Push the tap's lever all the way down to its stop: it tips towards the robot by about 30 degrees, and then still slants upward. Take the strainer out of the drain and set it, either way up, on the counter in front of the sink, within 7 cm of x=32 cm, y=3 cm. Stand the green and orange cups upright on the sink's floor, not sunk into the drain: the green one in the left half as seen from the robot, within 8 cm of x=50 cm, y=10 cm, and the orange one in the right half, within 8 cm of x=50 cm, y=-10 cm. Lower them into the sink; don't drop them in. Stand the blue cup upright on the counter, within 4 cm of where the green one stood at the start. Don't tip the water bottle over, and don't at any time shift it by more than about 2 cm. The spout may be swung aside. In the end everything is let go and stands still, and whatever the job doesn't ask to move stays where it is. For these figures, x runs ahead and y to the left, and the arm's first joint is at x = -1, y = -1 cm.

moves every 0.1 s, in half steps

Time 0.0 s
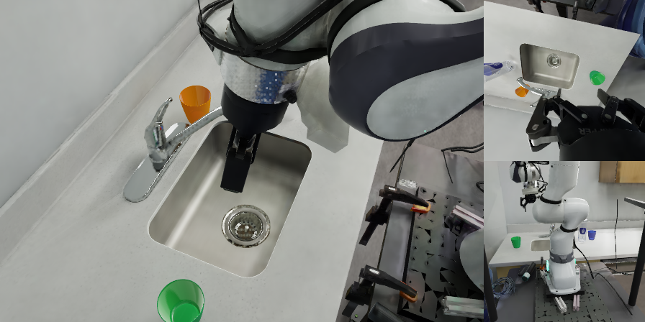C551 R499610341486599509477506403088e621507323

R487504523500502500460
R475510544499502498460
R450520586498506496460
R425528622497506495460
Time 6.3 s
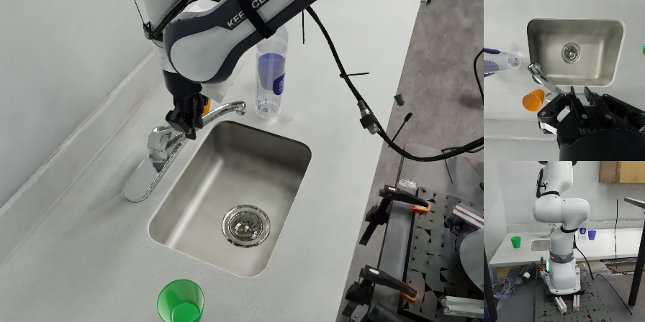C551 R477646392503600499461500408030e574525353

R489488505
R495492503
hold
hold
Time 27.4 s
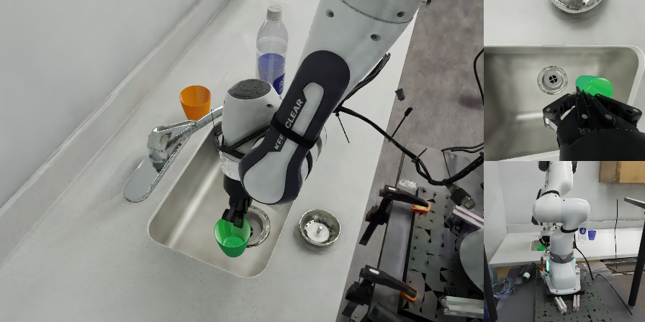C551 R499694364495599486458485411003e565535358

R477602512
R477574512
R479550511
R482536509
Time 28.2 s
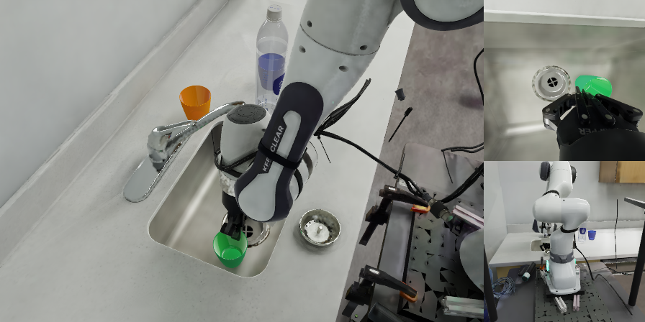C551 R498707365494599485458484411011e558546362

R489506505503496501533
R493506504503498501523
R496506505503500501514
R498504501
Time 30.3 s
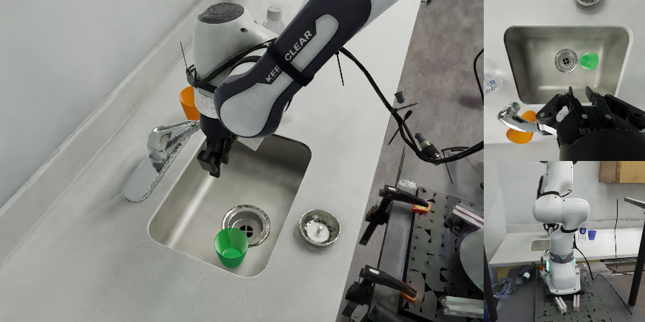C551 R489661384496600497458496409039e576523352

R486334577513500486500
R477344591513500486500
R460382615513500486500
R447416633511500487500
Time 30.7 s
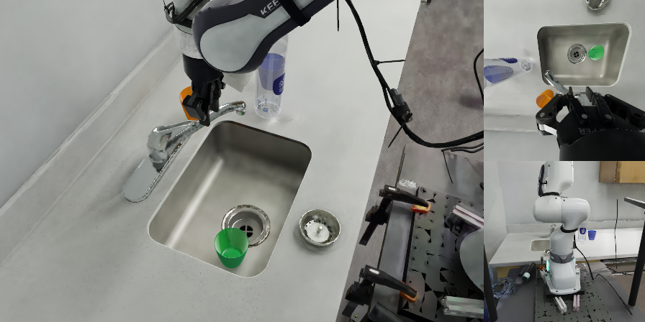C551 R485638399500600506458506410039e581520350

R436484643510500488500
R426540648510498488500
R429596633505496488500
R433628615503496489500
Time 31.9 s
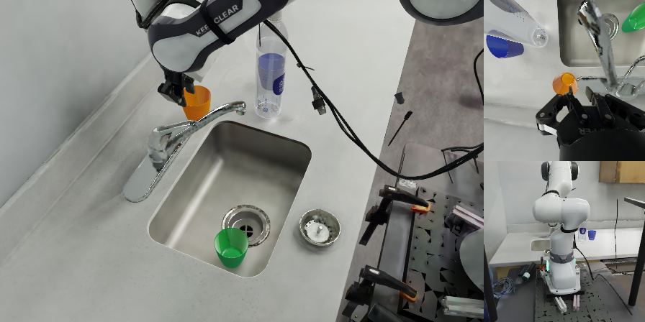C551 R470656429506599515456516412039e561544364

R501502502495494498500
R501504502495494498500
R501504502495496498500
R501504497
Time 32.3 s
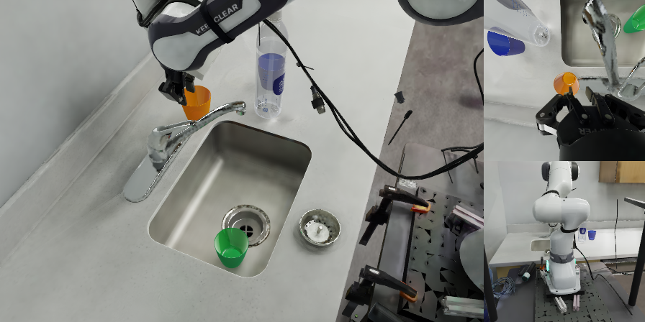C551 R470657430507599515459516410039e561544364

R501502493
R498500492
R498498492
R500498496
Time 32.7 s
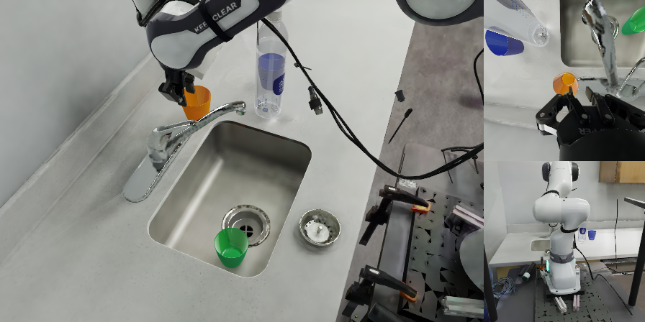C551 R470657429507599513459515410039e561545365

hold
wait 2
R504524503
R503548505
R504566507
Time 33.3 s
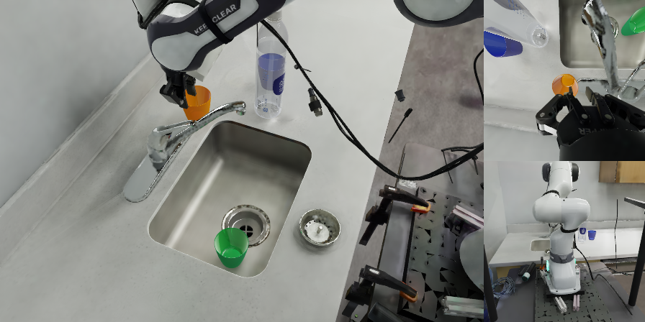C551 R471660429508599512459514410039e560546365

R500574509
R495562512
R491548514505498504500
R489526514505498506500
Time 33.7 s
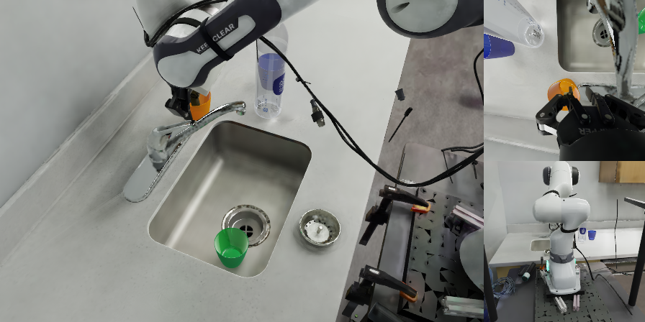C551 R472669429509599511459514410039e558550367

R489512513505498506500
R490502512505498504500
R492500511505500504500
R491500509505500504462
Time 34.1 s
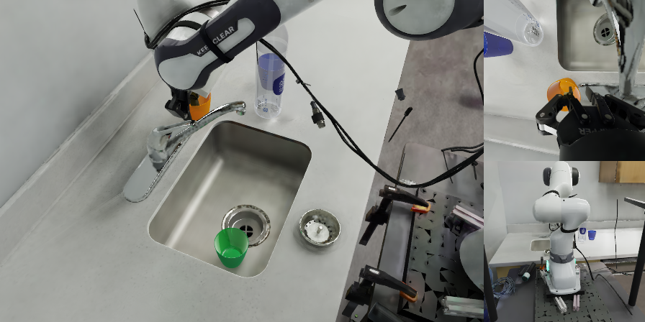C551 R472670430508599512459514410037e558551367

R493502508505500504462
R495504507504500503465
R498504505503500501475
R502504504503500501485
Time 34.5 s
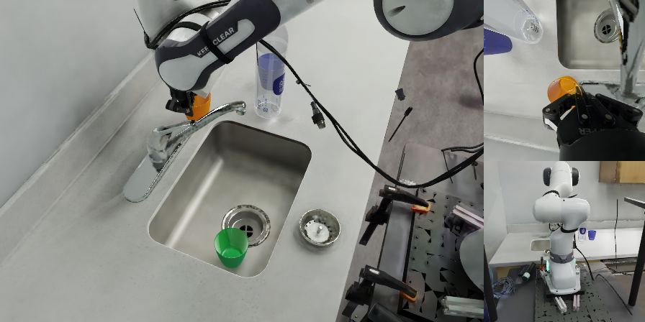C551 R471670431506599512459514410004e558551367

R502502504502500499495
R503476501
R504446498
R504416498
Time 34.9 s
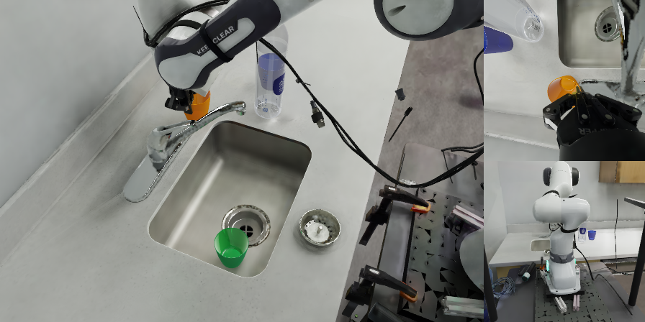C551 R470668431505599513458514410003e559550367

R507390496
R512406494
R515434490
R516464487
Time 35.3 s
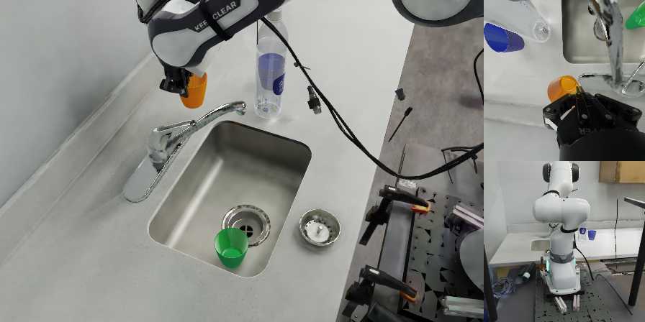C551 R469657433504599515458515411003e561546366

R517486485497498495497
R517492485497498495497
R513492486
R511490487
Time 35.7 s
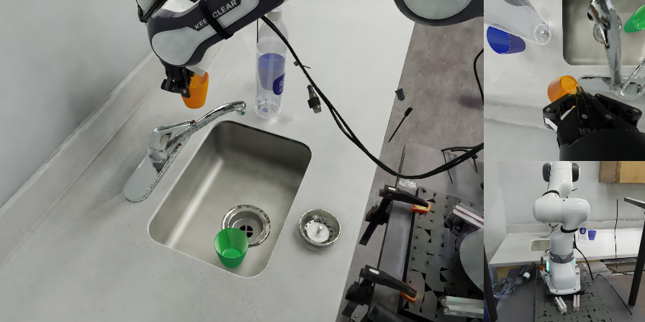C551 R470656432506599514459515410003e561545366

R509490491
R506492495
R504494498
hold
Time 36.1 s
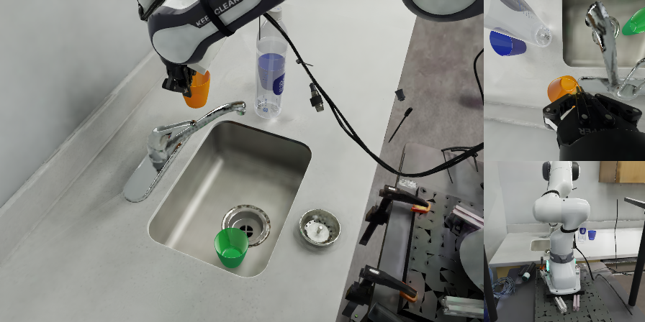C551 R471655431506599513459515410003e562544365

hold
R498504501
R498504501
R496502502
R496502502
R496502502
R496502502
R496502502
R496502502
R496502502
R496502502
R496502502
R496502502
R496502502
R512480496
R527458491
R559418474500496500497
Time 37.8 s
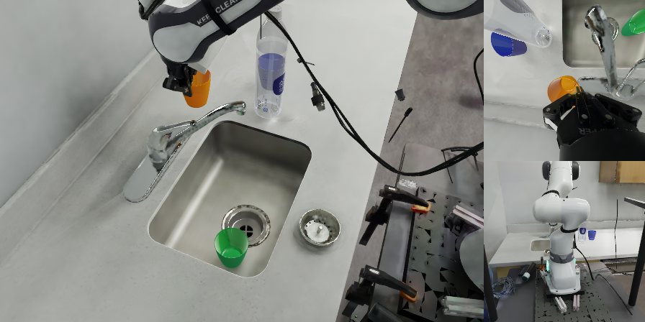C551 R472653430506599513459515410003e563541364

R590384460500492500497
R621362442500490500497
R642356427499488498497
R656364410499486498497
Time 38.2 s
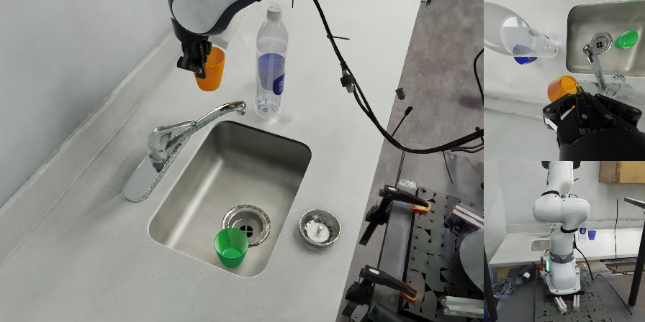C551 R483636425505599514463515408003e575527358

R664374400499484498497
R668408389498484496497
R669438382498484496497
R652504381501484497497
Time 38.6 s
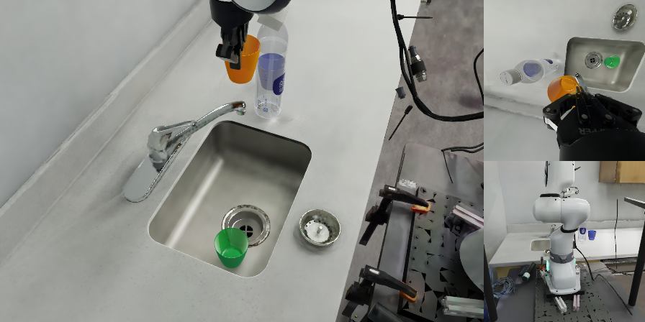C551 R502622412504599514470514406003e594513346

R632560385501484497497
R597616405503484501497
R572652425501482502497
R548672448501484502497
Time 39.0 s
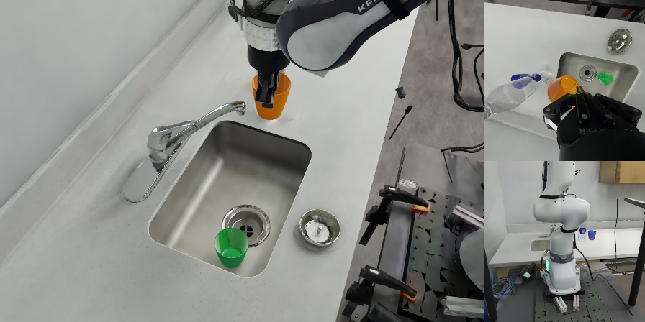C551 R516637397504599514479515403003e601510341

R531678464501486502497
R516682478501488502497
R507686487501490502497
R503690496501490502497
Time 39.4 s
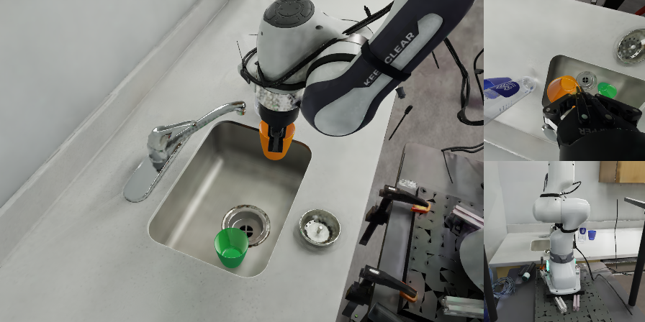C551 R520663392502599515488515402003e590515348

R500692500501492502497
R496690502500494500497
R490684507500496500497
R485658514
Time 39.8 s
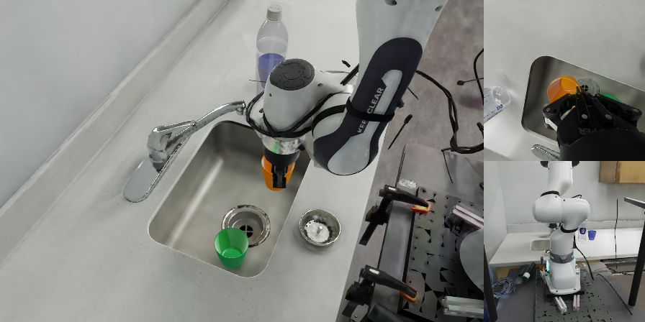C551 R522689390501599513492513401003e572528357

R481634519
R481600521
R481574521505502502497
R484550522507502501497
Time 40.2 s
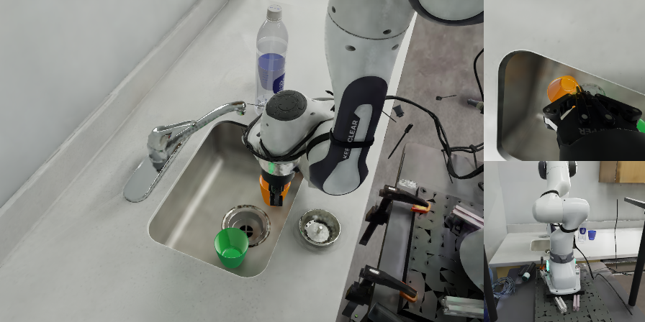C551 R522704390502599512493512401003e561540359

R486534521505502502497
R489520517
R490512516
R493506517505502502535
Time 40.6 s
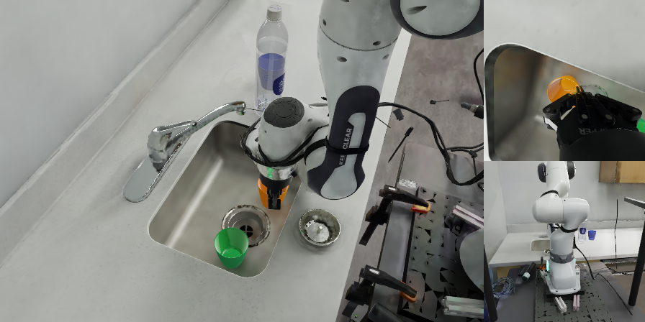C551 R521708390501599513493513401005e559544359

R493504517504502500535
R494504514504502500532
R494504514504502500522
R497504513504502500514
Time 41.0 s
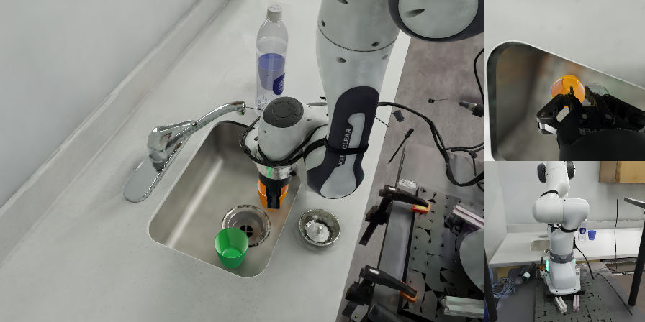C551 R520708391501599514493514401036e558544359

R497504508
R497504504
hold
hold
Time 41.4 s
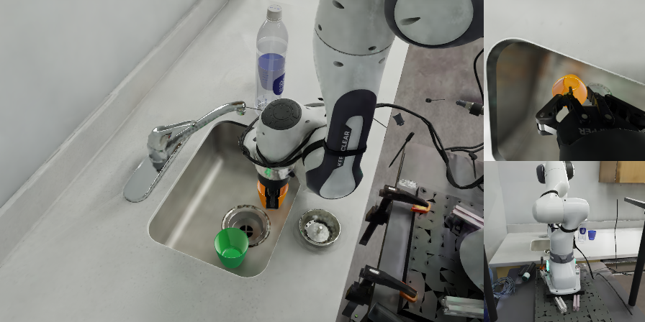C551 R520708392502599515492515401039e557545358

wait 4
R501474488
R500448478
R512408485
R528372493
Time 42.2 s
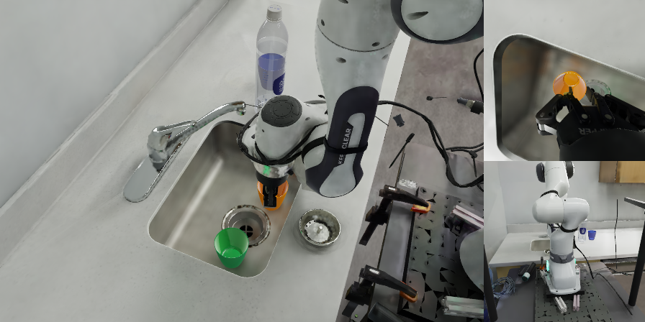C551 R518704392500599516492516402039e560541358

R562346529497486499500
R591332563497472499500
R617340597496456502500
R633350614497446504500
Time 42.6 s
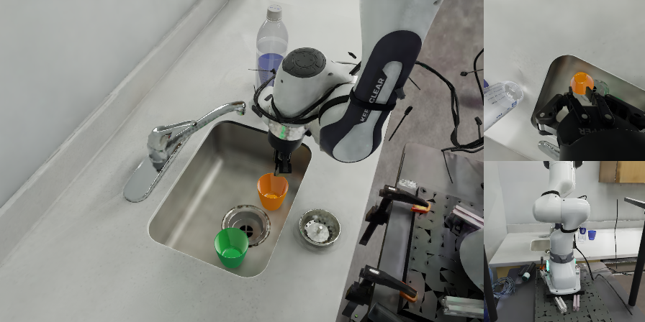C551 R525684403495599515504515401039e577527361

R626374604497442504500
R600406572498452501500
R582422559498452501500
R560442534497460499500
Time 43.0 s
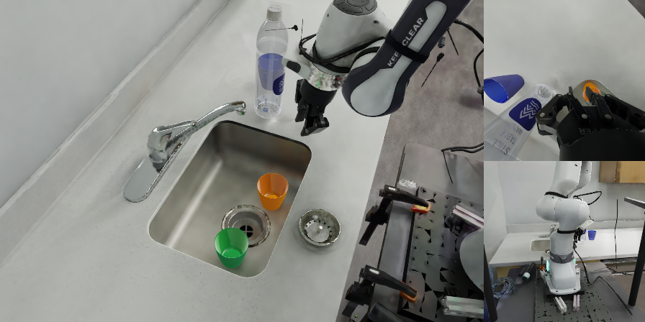C551 R539670419488598514526516405039e599519366

R557442545496454500500
R551450539496460500500
R559442562496452500500
R549452551496460500500
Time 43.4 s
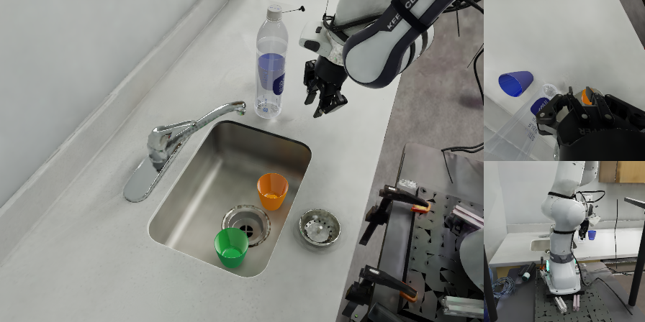C551 R546664428483598510544516412039e609517367

R545442583495450503500
R540436608493442504500
R506438634491436505500
R471448652488436508500
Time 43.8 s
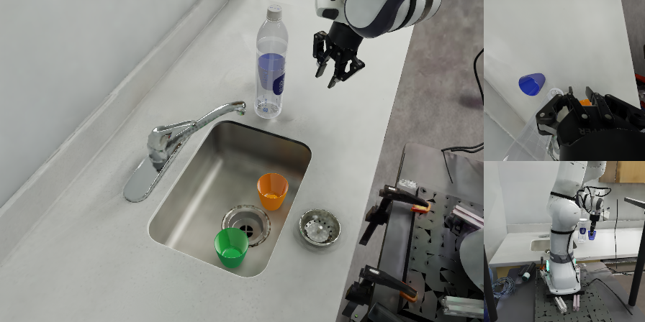C551 R553655445483598505565515426039e616518369

R417476635488442511500
R382500617486450512500
R387524585487464509500
R401534562488476506500
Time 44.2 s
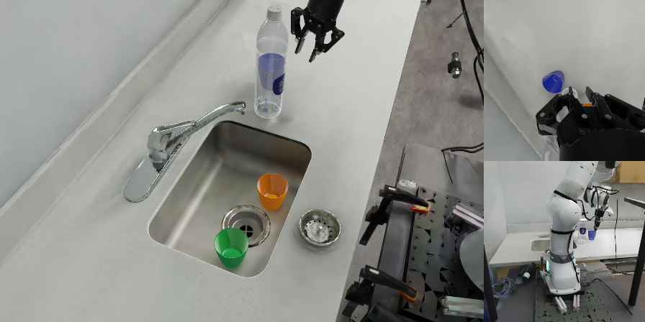C551 R540652462479598498578516440039e617527383

R432536539491486505500
R459530526494490501500
R480516513496492500500
R489504505496494500500
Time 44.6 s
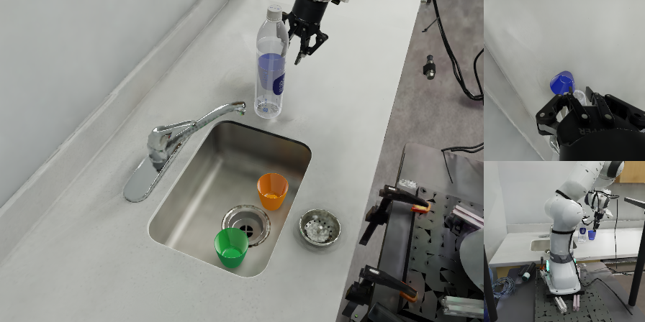C551 R534658467477597496580516442039e615535391

R496496500497494499500
R496492497496494497500
R497492495496494497500
R496492493496494497500
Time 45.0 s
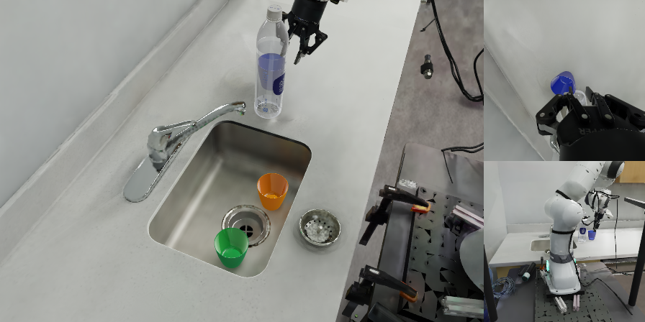C551 R534657467478597495580515442039e615535391

R497494495
R498496496
hold
hold
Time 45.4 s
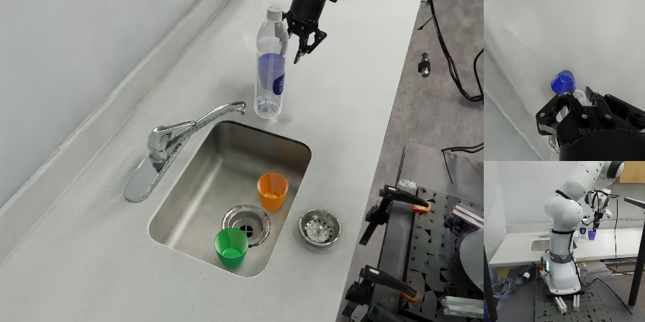C551 R534657467479598494582514444039e614535391

hold
hold
hold
hold
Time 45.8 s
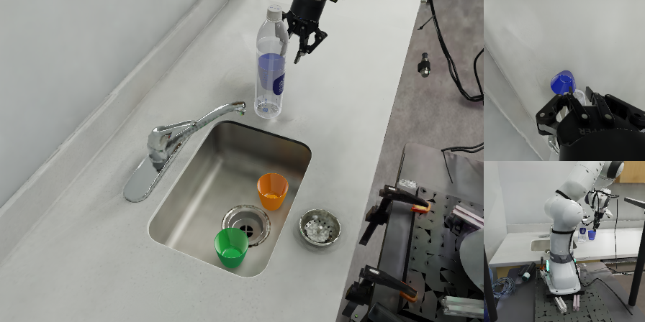C551 R534657467479597494582514444039e614536391

R493522499
R487546500
R481562498
R475572504
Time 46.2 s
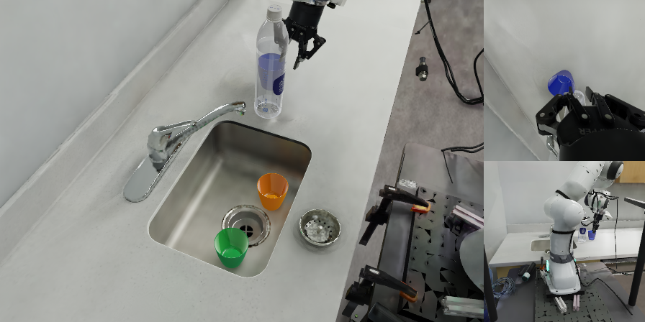C551 R533662465479598492582513444039e613537393

R477564507
R480552513
R485532514506502504500
R490518516505502502500
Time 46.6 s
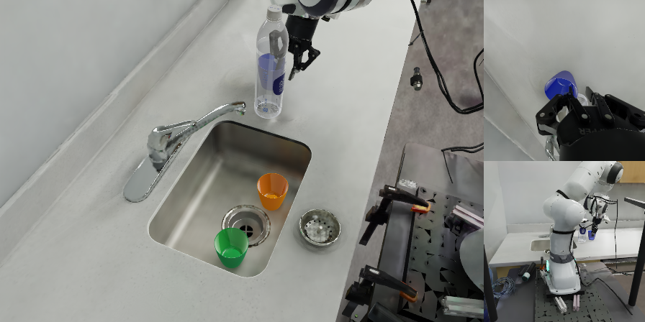C551 R531669464479597491582513444039e611542395

R494508514505502502500
R494506514505502502500
R495506512505502502462
R495506512505502502462
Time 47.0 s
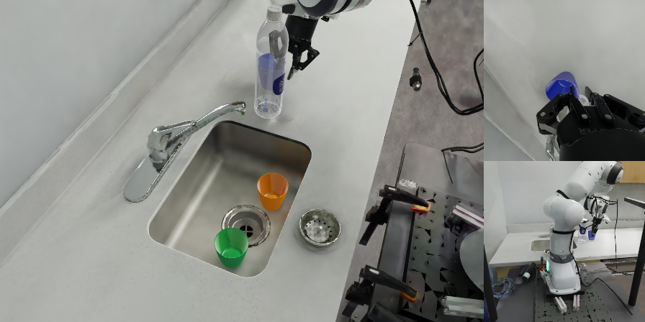C551 R531669465478597492582514444030e611542396

R496506509504502500465
R496506506503502501475
R497504504502502499485
R498502501500502500495
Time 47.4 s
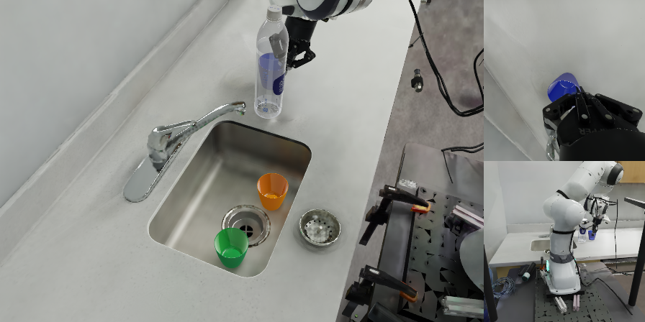C551 R530670467478597493582515444004e611543396

R503470501
R509438504
R525410514
R543390518
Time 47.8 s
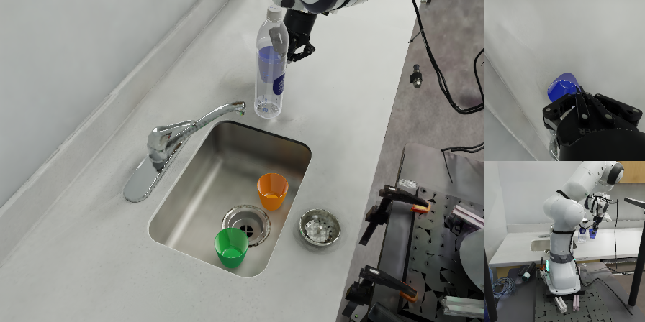C551 R530665470477597495581516443004e612542396

R545410508
R534438496
R519466481496496500496
R510484475494494501497
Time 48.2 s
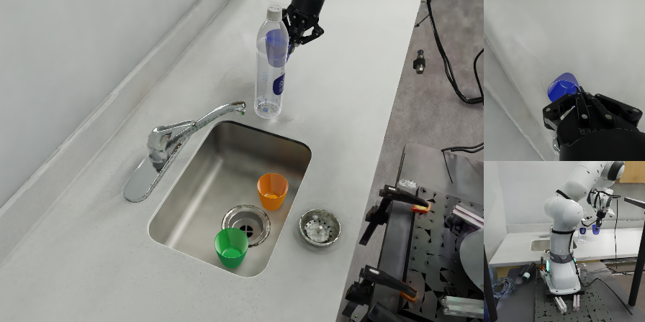C551 R534656473478597497580516442004e614538393

R506488472494494501497
R507488474494494501497
R509488478496496500497
R510488484
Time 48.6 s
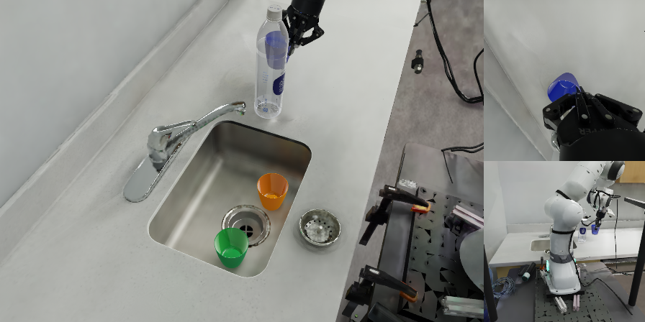C551 R534656471477597494581515443004e614537392

R511490490
R506494495
R504498498
hold
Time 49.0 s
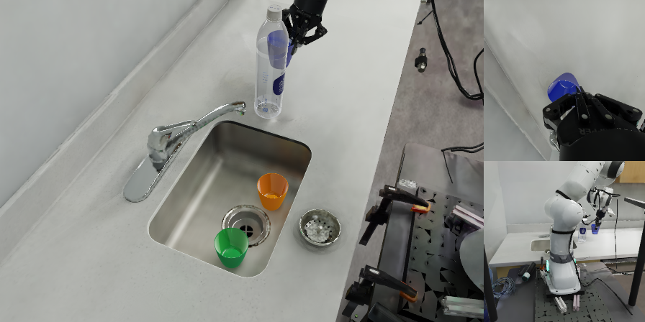C551 R536655470478597494581515444004e615535391

R498502501
R497502504
R497502504
R497502504
R497502504
R497502504
R497502504
R497502504
R497502504
R497502504
R497502504
R497502504
R497502504
R473490509
R451478514
R404458523
R366442528
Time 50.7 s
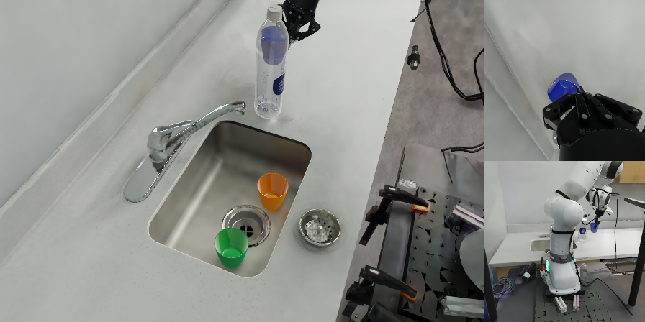C551 R529651471477597495581516444004e612536392

R341432532
R331432540
R336436522
R341440505497504495497
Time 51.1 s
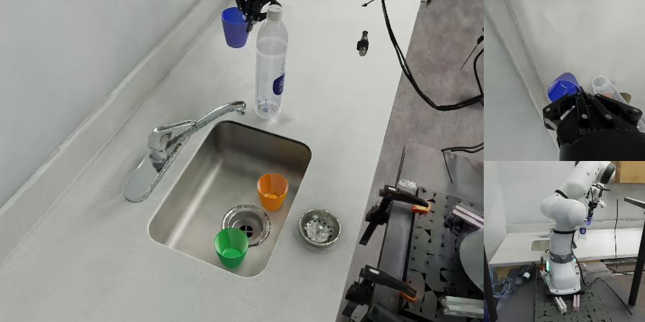C551 R503638472476597494582517445004e600541393

R364448462499510494497
R382452428499514494497
R414458389501518493497
R441460364501522493497
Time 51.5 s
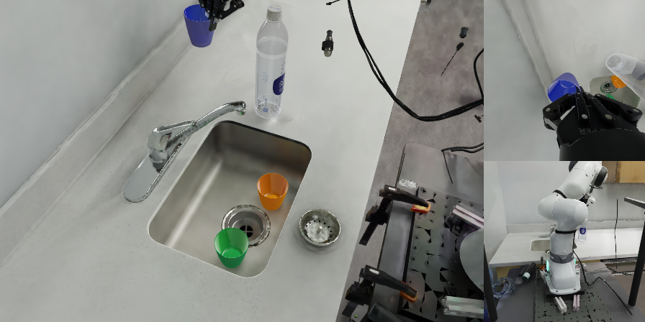C551 R483631460475597493578516440004e590542390

R470460342503526492497
R491462329504528494497
R510470319505530493497
R524476315505532493497
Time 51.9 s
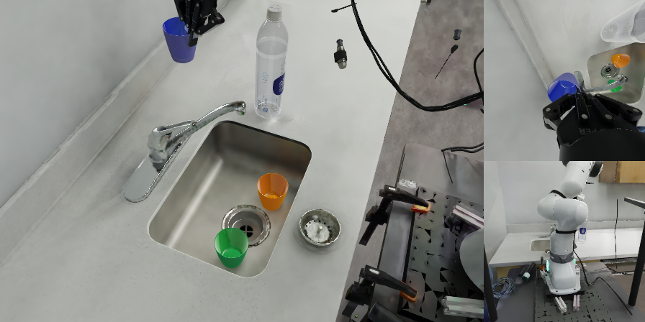C551 R475626436475597494571514431004e590532379

R531484311505534493497
R534488312506534495497
R533496314506536495497
R533500319507536496497
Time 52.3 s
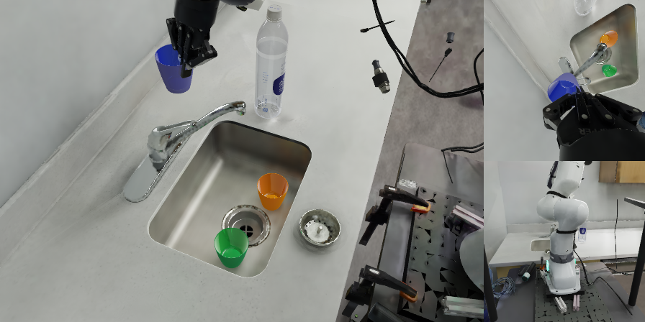C551 R474625407476597497560512421004e591521364

R529508321507536496497
R528512323508538498497
R525520325508538498497
R522526329508536498497
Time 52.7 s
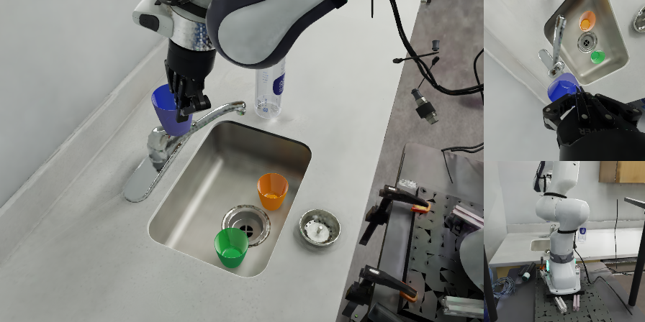C551 R474628379478597501546511412004e592515351

R520534334508534498497
R517542341509534500497
R514552344507532501497
R511558346508532503497
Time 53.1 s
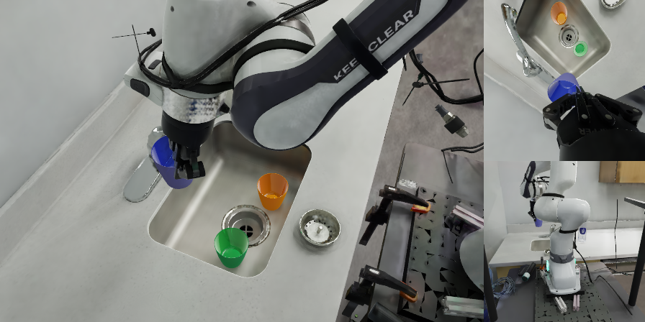C551 R475634352480598506531512406004e590514343

R505566349506530504497
R501574349504528503497
R497586351502526504497
R494594352501524502497
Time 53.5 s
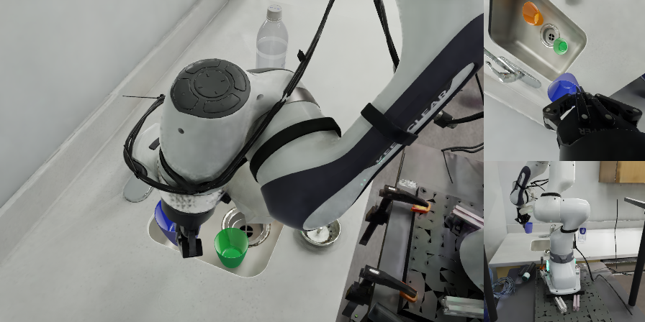C551 R477645328481598511518514403004e584516340

R489600361501520502497
R482602370499518503497
R477594399499512503497
R475588425501508502497
